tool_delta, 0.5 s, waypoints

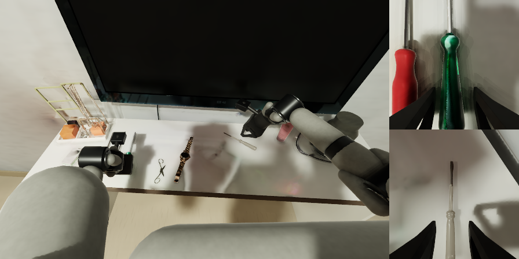R 206 560 531, -38 88 28, 60 0 80, 35. L -256 613 404, 1 87 49, 100 -1 -1, 41. Base. Camera 628, 0 72 70, 100 0 0

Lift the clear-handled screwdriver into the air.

R500500500500500500501 L504503495500500501501 B500500500
